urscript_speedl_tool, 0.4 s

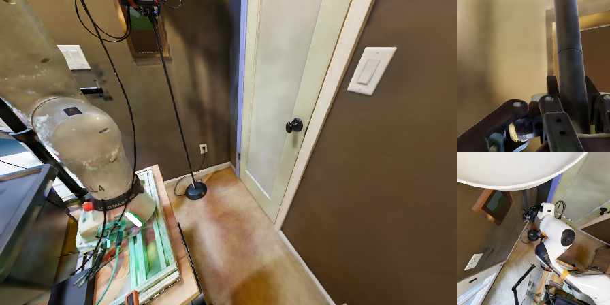R -382 -108 998, -6 65 76, -100 1 -9, 18. Camera 1221, -1 59 80, 100 1 0

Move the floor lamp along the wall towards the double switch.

speedl(in_tool([0.007, -0.017, 0.019, -0.01, 0.02, -0.01]), a=5)
rq_move(254)
